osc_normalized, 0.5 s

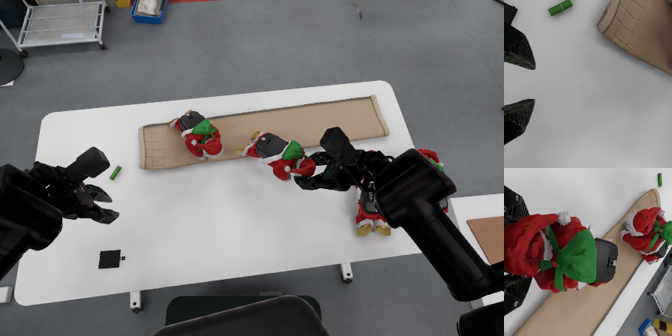R 509 -160 109, 36 55 -75, 84 -54 0, 47. L 408 339 106, 13 -24 -96, -82 -57 3, 39. Camera 152 -10 922, 41 -2 -91, -1 -100 1

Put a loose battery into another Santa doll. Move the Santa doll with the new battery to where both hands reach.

[0.296, 0.255, -0.003, 0.004, -0.007, -0.262, 0.94, -0.051, 0.428, -0.064, -0.001, -0.020, 0.273, 0.17]
